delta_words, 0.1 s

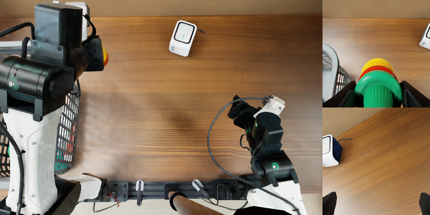R 282 717 239, 9 51 86, 88 36 -31, 92. L -176 474 302, -6 71 70, 100 5 4, 40. Camera 908, 0 95 31, 100 0 0

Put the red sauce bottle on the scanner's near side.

R right 8 up 18 away 12 tipnear 5 cw 9 tipleft 7 close 3 L right 21 up 11 near 9 tipaway 5 cw 1 tipright 2 close 11
